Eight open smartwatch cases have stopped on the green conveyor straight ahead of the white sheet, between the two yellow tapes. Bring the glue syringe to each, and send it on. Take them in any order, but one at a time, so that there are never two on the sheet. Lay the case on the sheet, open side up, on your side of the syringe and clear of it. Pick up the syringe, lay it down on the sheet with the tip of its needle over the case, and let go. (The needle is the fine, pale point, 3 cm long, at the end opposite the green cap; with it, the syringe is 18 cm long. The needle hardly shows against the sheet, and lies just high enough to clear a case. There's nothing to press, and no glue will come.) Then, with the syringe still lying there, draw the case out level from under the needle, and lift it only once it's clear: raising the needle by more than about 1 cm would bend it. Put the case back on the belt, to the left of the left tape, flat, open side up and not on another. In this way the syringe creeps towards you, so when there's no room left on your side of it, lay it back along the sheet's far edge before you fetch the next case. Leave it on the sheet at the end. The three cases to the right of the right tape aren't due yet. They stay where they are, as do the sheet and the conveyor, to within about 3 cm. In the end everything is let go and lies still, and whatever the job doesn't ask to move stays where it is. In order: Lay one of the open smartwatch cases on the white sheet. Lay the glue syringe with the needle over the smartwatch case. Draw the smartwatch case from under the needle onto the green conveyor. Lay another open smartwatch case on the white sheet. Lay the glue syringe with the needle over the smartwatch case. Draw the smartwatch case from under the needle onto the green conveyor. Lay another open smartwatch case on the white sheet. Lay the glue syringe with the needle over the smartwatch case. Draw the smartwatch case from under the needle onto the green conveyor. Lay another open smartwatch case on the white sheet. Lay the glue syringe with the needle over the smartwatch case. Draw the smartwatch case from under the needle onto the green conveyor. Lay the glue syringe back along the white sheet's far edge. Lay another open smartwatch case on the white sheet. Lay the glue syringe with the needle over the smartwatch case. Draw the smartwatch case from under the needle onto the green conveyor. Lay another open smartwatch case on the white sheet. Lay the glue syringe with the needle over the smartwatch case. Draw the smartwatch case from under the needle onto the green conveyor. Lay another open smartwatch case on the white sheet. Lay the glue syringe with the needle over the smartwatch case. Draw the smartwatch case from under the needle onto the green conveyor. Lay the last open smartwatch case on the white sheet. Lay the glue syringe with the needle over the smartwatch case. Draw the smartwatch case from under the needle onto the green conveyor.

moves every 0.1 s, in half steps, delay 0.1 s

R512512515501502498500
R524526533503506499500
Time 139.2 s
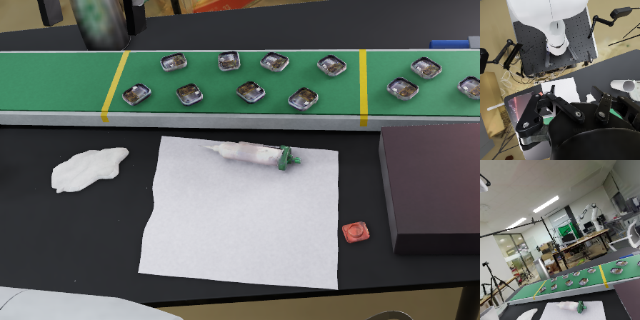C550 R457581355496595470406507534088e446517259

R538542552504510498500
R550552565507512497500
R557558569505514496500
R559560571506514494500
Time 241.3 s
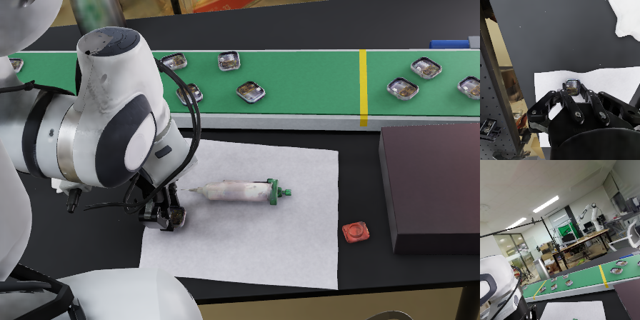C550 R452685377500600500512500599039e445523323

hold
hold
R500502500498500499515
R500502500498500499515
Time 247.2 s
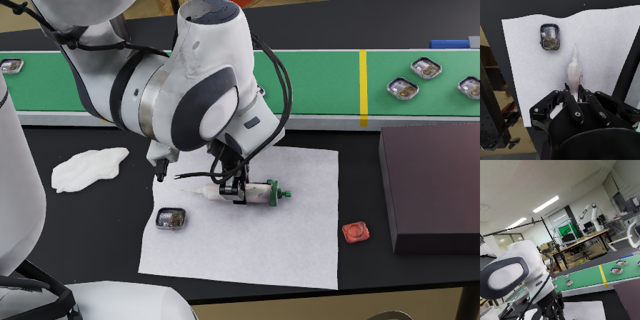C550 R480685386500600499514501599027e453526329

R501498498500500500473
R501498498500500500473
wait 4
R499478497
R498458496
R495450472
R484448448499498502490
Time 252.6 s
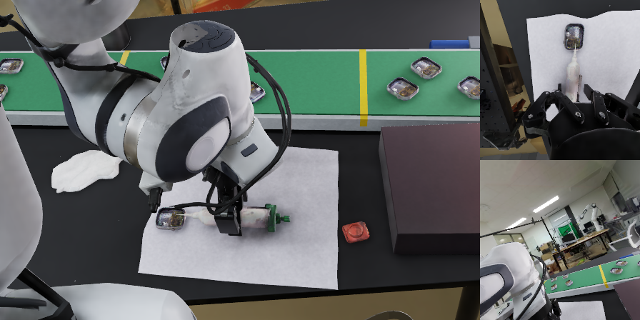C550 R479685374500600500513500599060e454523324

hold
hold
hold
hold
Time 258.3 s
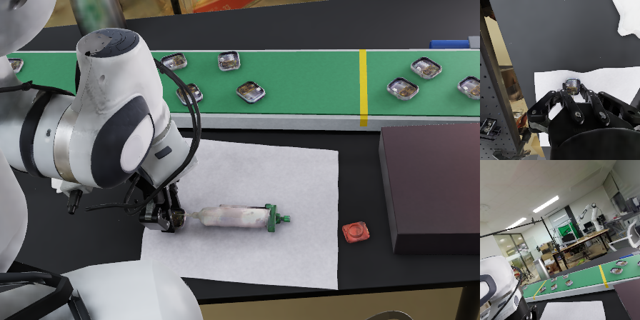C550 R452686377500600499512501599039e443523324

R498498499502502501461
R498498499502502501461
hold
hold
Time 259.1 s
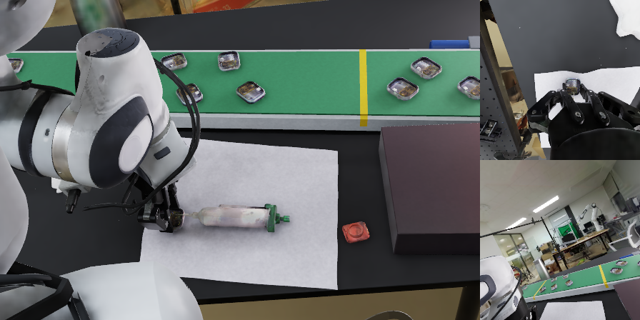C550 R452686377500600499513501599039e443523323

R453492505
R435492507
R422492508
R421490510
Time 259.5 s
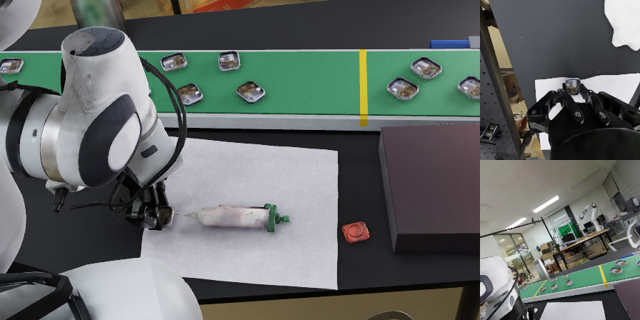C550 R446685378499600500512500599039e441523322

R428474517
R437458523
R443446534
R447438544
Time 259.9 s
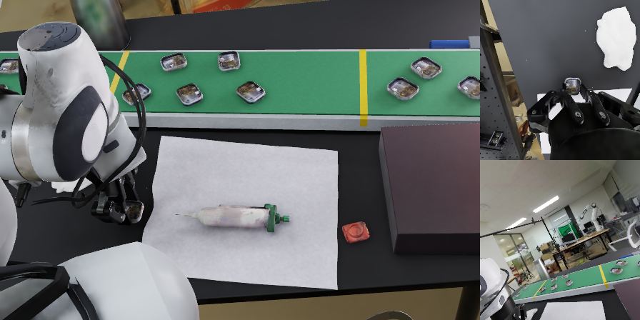C550 R434682380499600501512499599039e438522319

R451446556
R452454564
R457468572495500497490
R458476578494500494490
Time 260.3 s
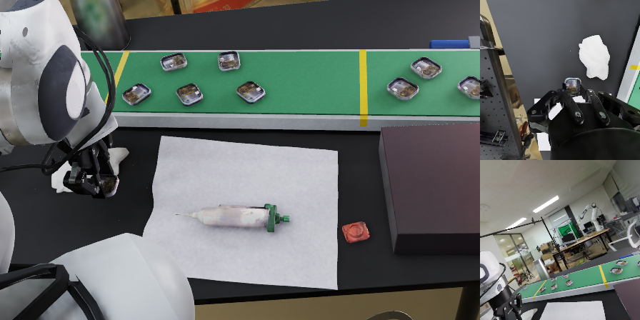C550 R426673388497600502512499599039e438520314

R460484581494500494490
R462492585496500492490
R463498588494500491490
R462502590494500491490
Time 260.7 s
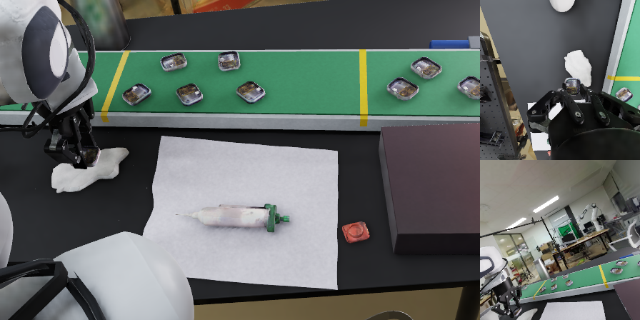C550 R419668398496600502512499599039e436521316

R458506592494500491490
R456508591495502489490
R453510591497502491490
R453512591497502491490
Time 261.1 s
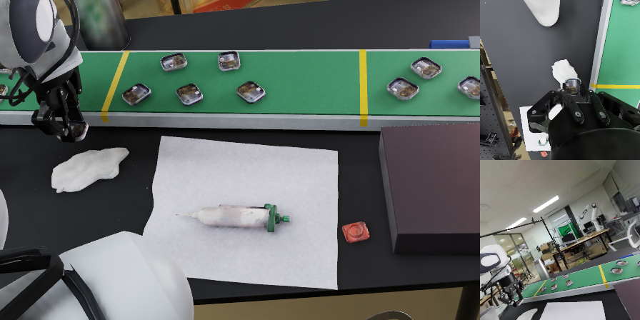C550 R412665410496600501512499599039e433524321

R453514591496500492490
R453516591494500491490
R454518594494500491490
R453522596496502492490
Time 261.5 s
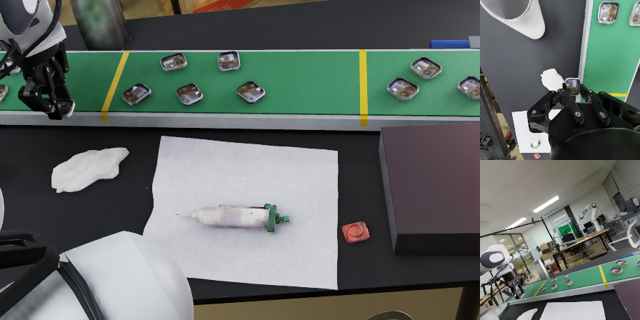C550 R405663422496600501512499599039e428529327

R453524596496502492490
R453528596496502492490
R453528596494502494490
R453528596494502494490
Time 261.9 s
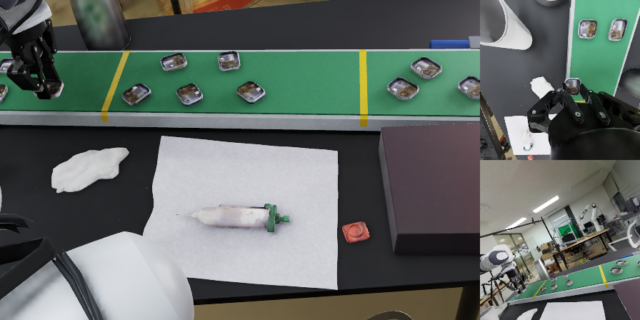C550 R398663434497600501511499599039e424536334

R451528595494502494490
R450528596494502494490
R448530595497502493490
R448532595497502493490
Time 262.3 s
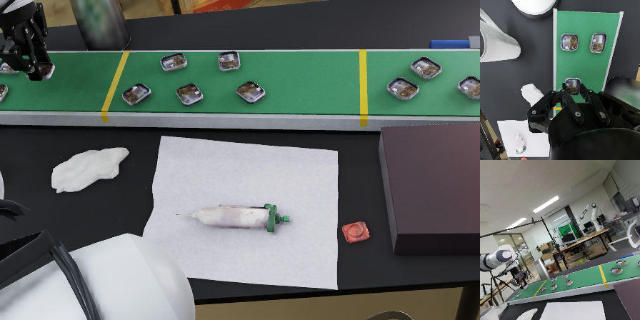C550 R392662446497600501511500599039e421544341

R459532571497502493490
R464538565496502495490
R468542555496502495490
R470542552496502495490
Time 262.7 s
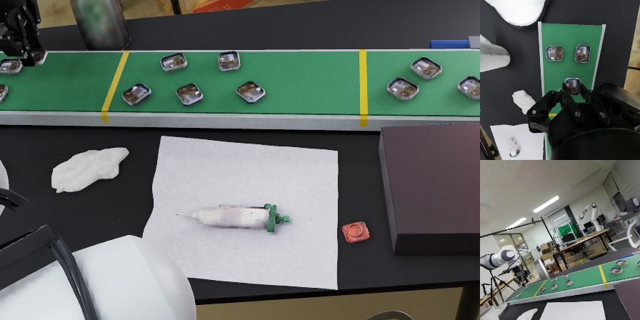C550 R386663456497600501511499599039e419554347

R475540541496502495490
R480546530496502495490
R482550519496502495490
R485550512496502495490
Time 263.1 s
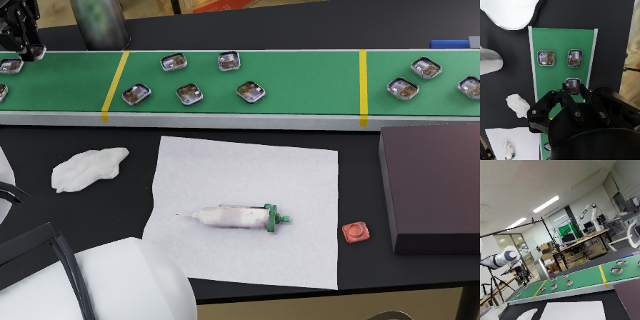C550 R384666462497600501511500599039e418562351

R487550508496502495490
R487546506496502495490
R489546502496502495490
R490544501496502495490
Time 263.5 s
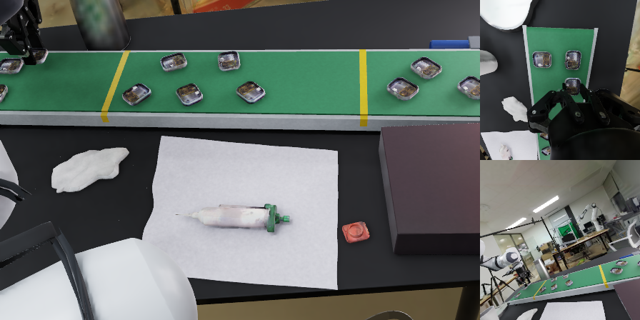C550 R383669463498600501511500599039e418565353

R491540499496502495490
R492536497496502495490
R491530496496502495490
R492528494496502495490
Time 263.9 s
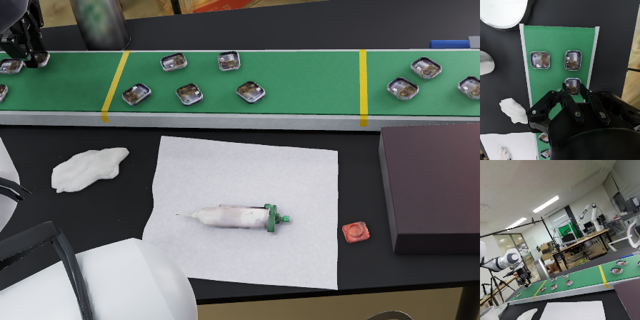C550 R383671464498600501511500599039e418567354

R492526494496502495490
R492526494496502495490
R493524496
R496518499
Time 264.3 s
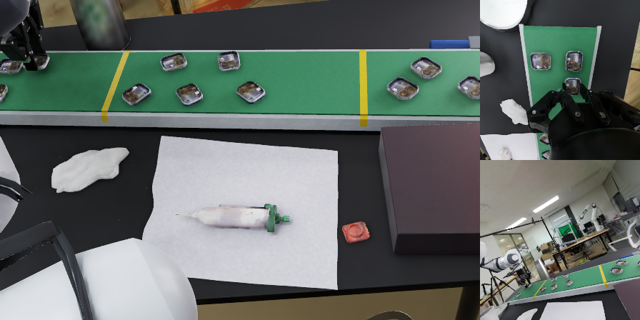C550 R382672463498600499512501599039e418569354

R497508501
hold
R503494502
R504496501
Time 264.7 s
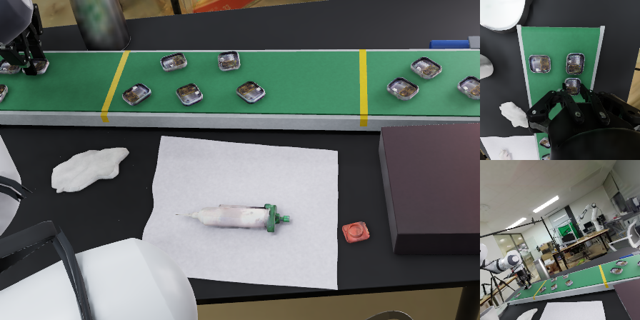C550 R381675463499600499513502599039e417571355

R507498500
R508500498
R507500497
R505500496
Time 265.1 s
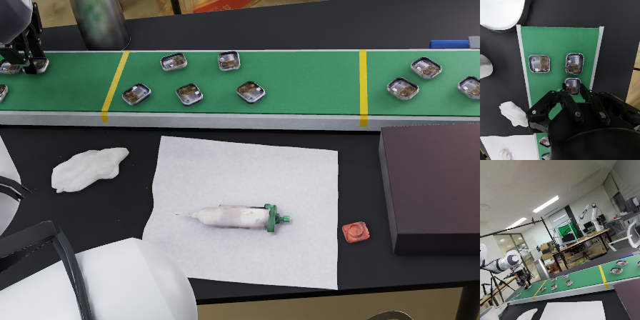C550 R382674463500600499512501599039e417571355

R502500497
R502500497
R502500497
R502500497
R502500497
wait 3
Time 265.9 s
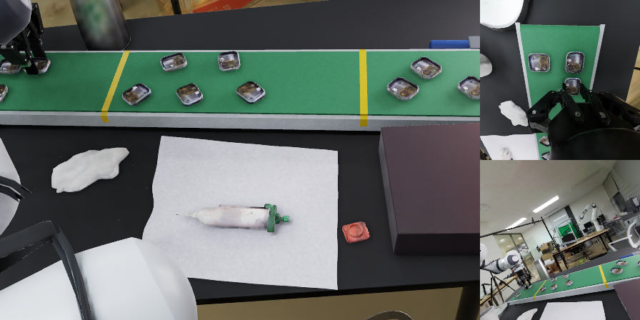C550 R382674463500600499512501599039e417571354

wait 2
R498496499502500501515
R498498499502500501515
R498498499502500501515
R500498500502500501510
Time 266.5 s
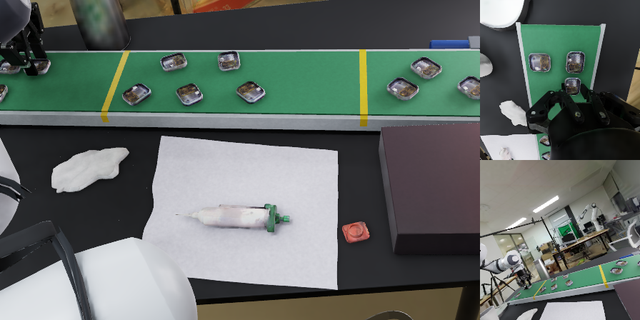C550 R382674463500600499512501599048e417571354

hold
hold
hold
hold
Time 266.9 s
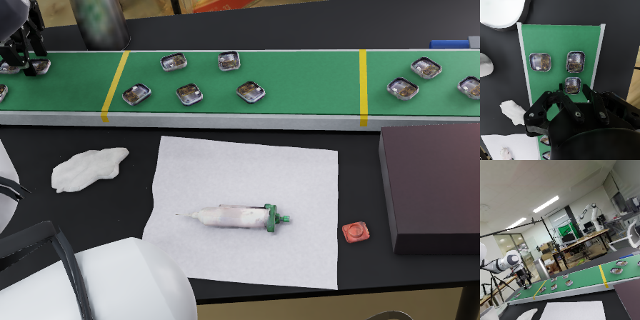C550 R382674463500600499513501599054e417570354

hold
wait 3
R499484502
R499468502
R512450496
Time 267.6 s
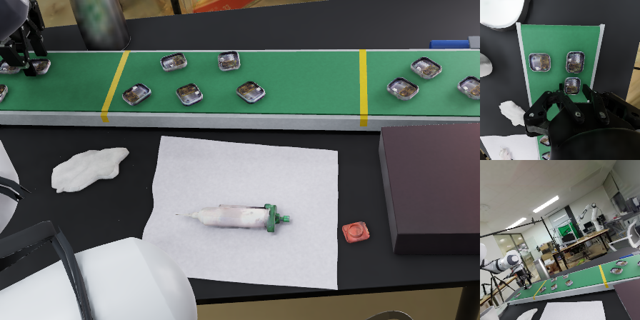C550 R382674463500600500513500599054e417570354

R528440490
R555454479497490498500
R573470470496482499500
R588486462496476499505
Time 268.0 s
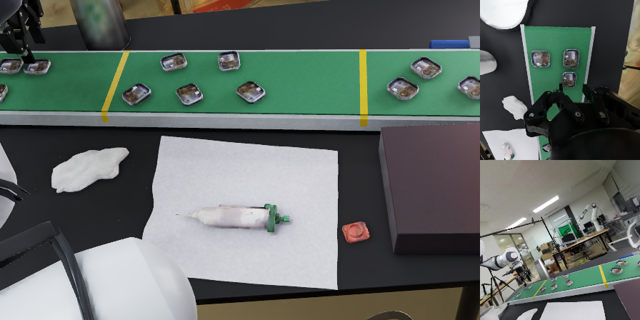C550 R385667463500600501512499599054e418564352

R595496462497476501505
R598498462497476501506
R596498461497476501500
R593496461499476502500
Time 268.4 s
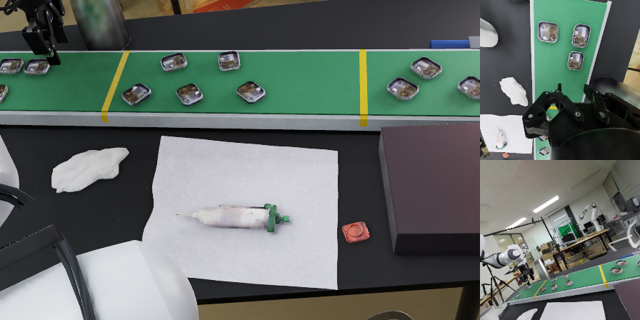C550 R399666459500600500501500600060e423556350

R590494462499476502500
R589494464499476502505
R589492464499476502505
R587492467501476503506
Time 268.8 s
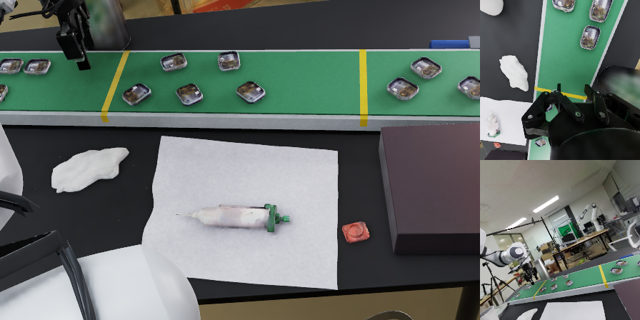C550 R413666455501600499491501600064e428549348

R587492467501476503500
R586494469501476503500
R588494470501476503500
R587494471501476503505
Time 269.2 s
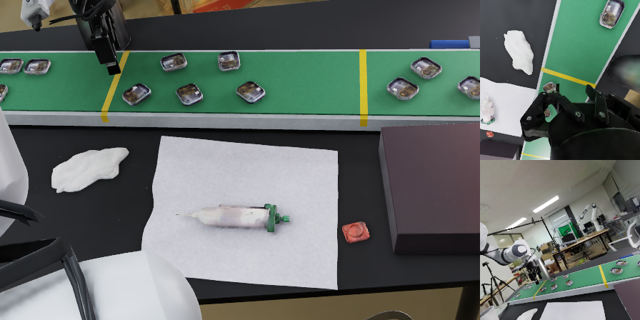C550 R426666450501600499481501598068e433544346

R585492473501476503505
R587492474502476501506
R586492476502476501500
R586492476502476501500
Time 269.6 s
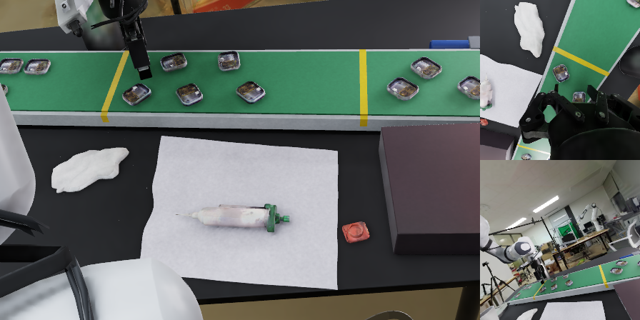C550 R442666445501600499470502595075e439540343

R586492476501476503500
R588492477501476503500
R588492480502476501500
R590492481502476501507
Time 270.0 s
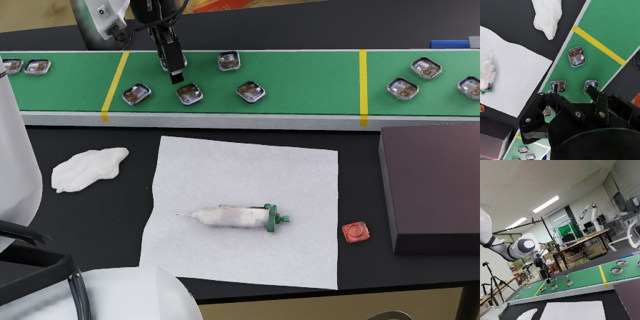C550 R453666441501600498462502592075e443537342

R588492480502476501507
R587492481502476501507
R589492482502476501500
R589494482503474502505
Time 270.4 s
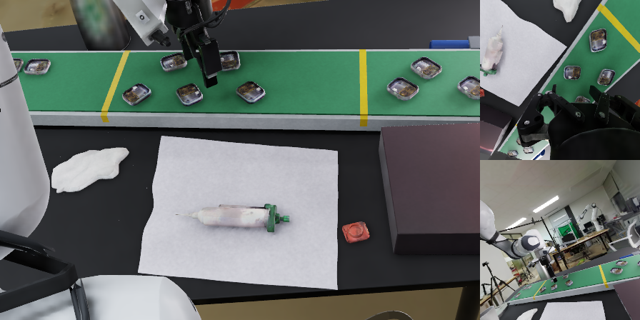C550 R466666437501600498452502588083e449535340

R585494485503472502500
R563494492502478501500
R551504496502484501500
R540514501502488501500
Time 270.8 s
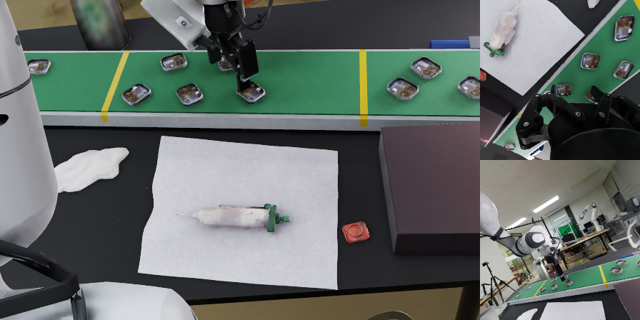C550 R478666433501600498443502582087e453534339

R538520501502490501500
R533518505502492501500
R525524509502494501500
R519526515
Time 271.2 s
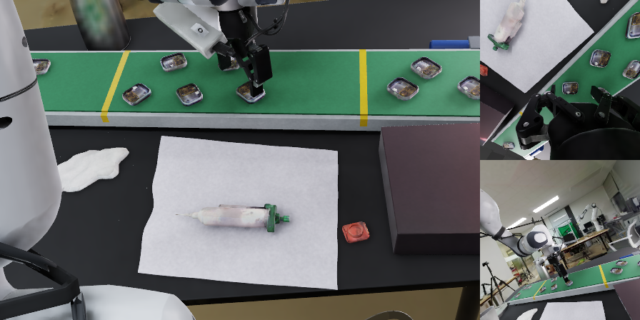C550 R482668431500600498440502580087e455534339

R514530519
R513530521
R513530521
R513528521
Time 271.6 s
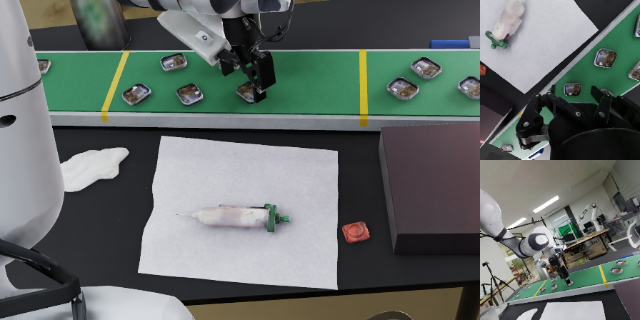C550 R483671430501600498440502580087e456535340

R514526522
R513520521
R512514522
R512510522
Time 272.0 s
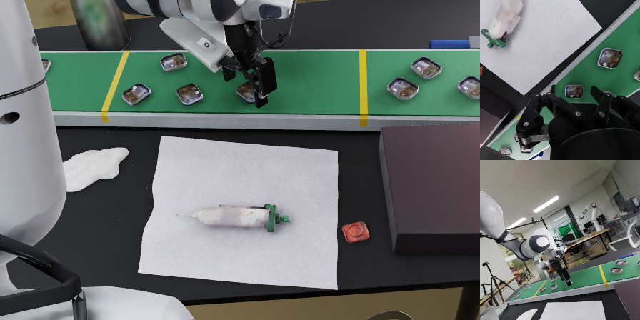C550 R484674430501600498440502580087e456536341

R510508524
R510508524
R510508524
R510506521
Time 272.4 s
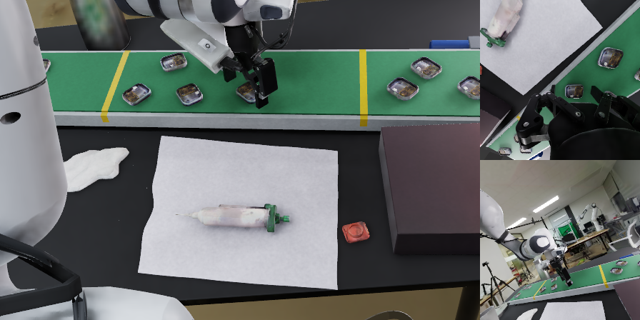C550 R484674430501600498439502579087e456537342

R507506519
R503504514
R499502509
R496500502
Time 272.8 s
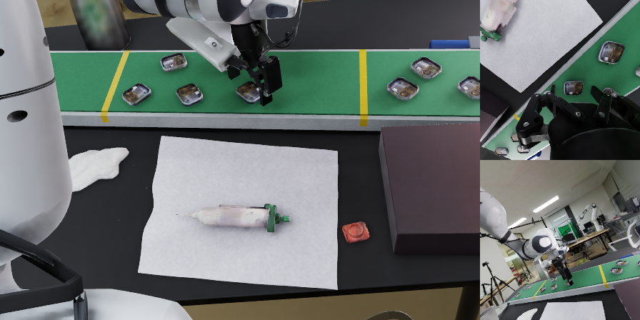C550 R485675433500600499439501579087e457538343

R497498498
R498498496
R499496494
R499496494
R499496494
R499496494
R499496494
R499496494
R499496494
R499496494
R499496494
R499496494
R498496496
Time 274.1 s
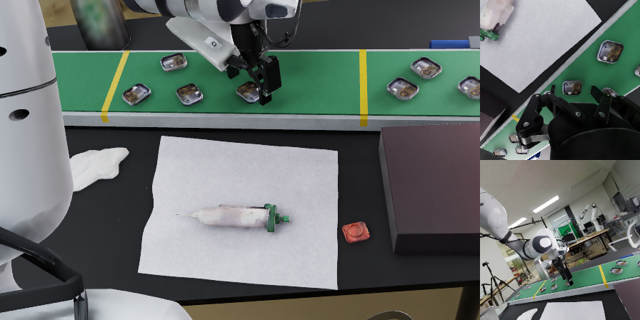C550 R485675433500600499439501579087e457539343

R499498497
hold
hold
hold
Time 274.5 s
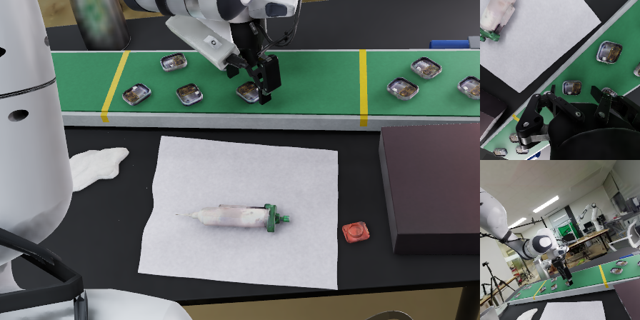C550 R485675433500600499439501579087e457538343

hold
R499500497501500498460
R501500498501500498460
R501500498501500498460
R502500501501500498460
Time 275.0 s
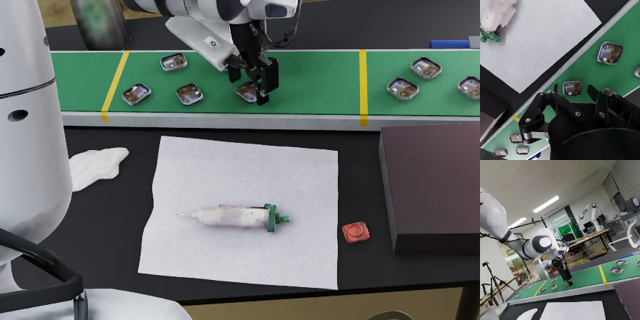C550 R485675432500600499439501579071e457538343

R501500503501500498460
R501500503501500498460
R501500503501500498460
R502502501501500498460
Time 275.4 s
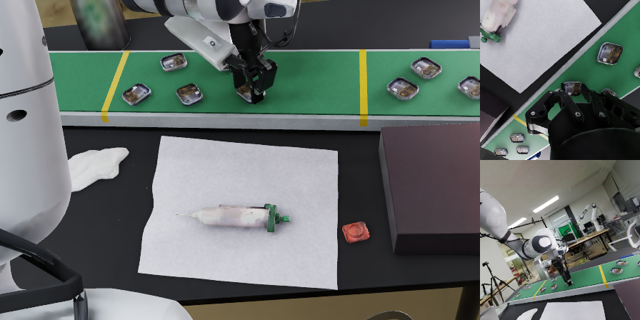C550 R485675432500600499439501579046e457538343

R503502502501500498460
R503502502501500498460
R503500502
hold
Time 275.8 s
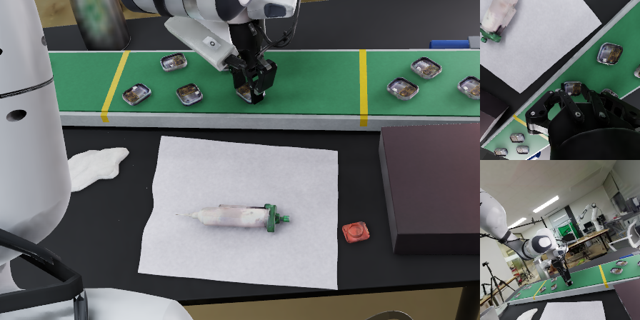C550 R485675432500600499439501579046e457538343

hold
hold
R500478500
R499456497
R492444483500504500490
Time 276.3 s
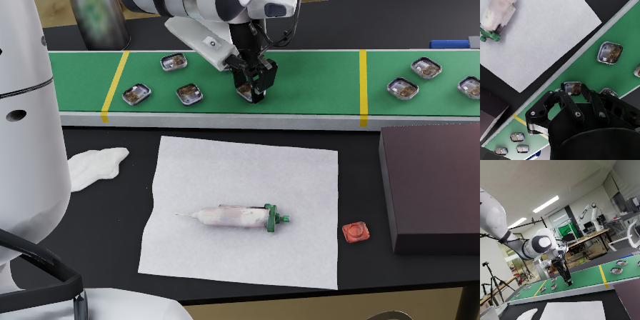C550 R485674433501600500439501579046e457538342

R484438463499510502490
R470456434496518502490
R460474416494526501490
R455488402494528501490
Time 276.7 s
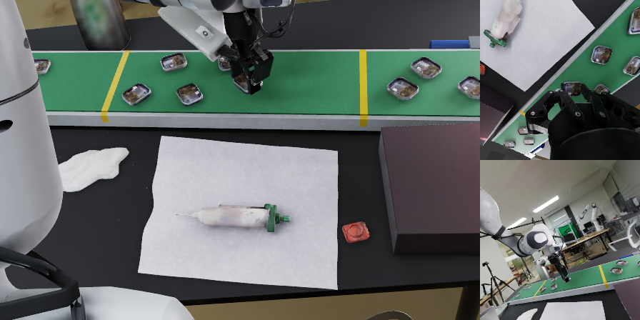C550 R483667430500600501442499582046e456533337

R453496401497530501490
R455498402498530499490
R456498403500530500490
R457496406500530500490
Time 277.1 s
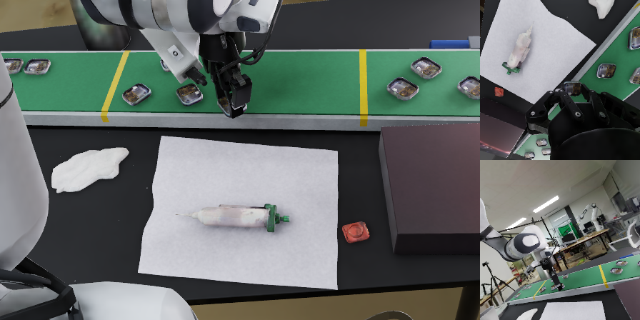C550 R476668417500600499454501589046e453527330

R459494407500530500490
R459494407501532498490
R459494410501532498490
R459494410503532499490
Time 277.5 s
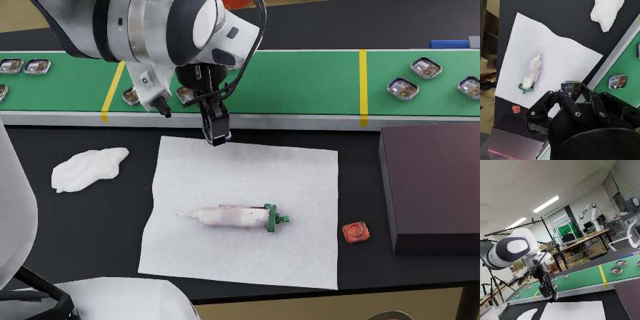C550 R470669403500600498468502595046e451522322

R458494412503530499490
R460492413503530499490
R460492413503530499490
R459492414502532501490
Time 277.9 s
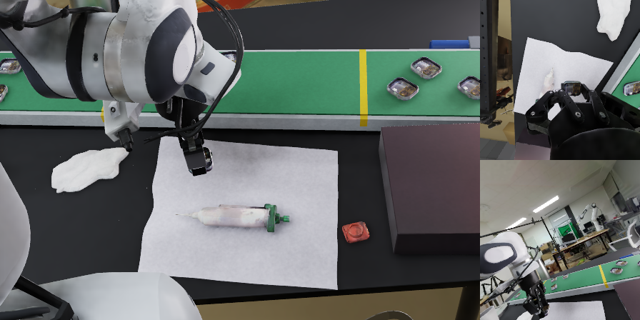C550 R464670390500600498482502598046e451519315

R459492414502532501490
R459492417503534499490
R460494420503536499490
R462504427503534499490
